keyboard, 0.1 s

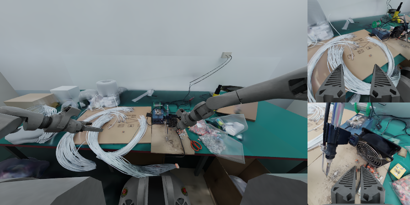R 185 543 538, -27 87 42, 84 0 54, 16. L -403 442 455, 35 71 62, 88 0 -48, 119. Base. Camera 586, 1 47 88, 100 -1 0

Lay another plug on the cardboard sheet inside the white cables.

R> x3
